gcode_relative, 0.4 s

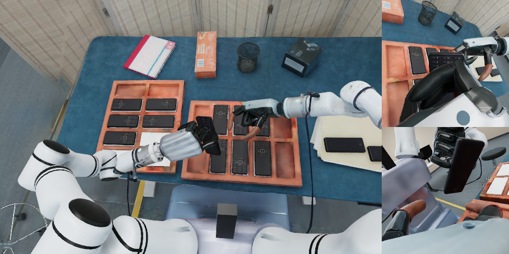R 320 -31 198, -72 68 -13, 66 62 -44, 65, tips -6 81 134, -13 139 147, -18 83 83, -33 84 73, -48 86 62. L 303 64 229, 60 -57 -56, -29 -81 51, 54, tips 11 86 127, 27 131 147, 33 80 94, 46 78 77, 62 74 66. Camera 3 2 889, 43 15 -89, 9 -99 -12

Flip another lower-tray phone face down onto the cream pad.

T1 G91 G1 X-8.7 Y22.3 Z8.3 A4.9 B4.9 C3.1 S73.0
T2 G91 G1 X-3.2 Y-18.3 Z10.6 A0.9 B-6.5 C-7.2 S32.4
